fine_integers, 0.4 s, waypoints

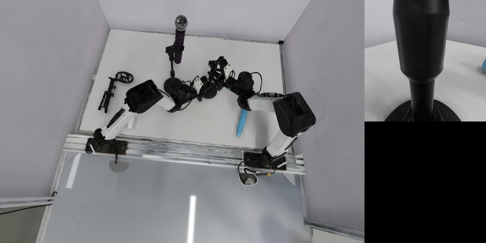R 387 -94 178, 60 79 -13, -80 61 2, 26. L 385 -98 53, 60 -80 -8, -80 -60 0, 17. Camera -195 9 986, 35 2 -94, 9 -100 1
38686,-9427,17767,-7628,15723,6983,2568,38492,-9776,5314,17397,-8746,16096,1690

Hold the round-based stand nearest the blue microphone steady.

38864,-9282,20835,-7565,15455,6998,0,38017,-9151,2334,18084,-9064,15536,0
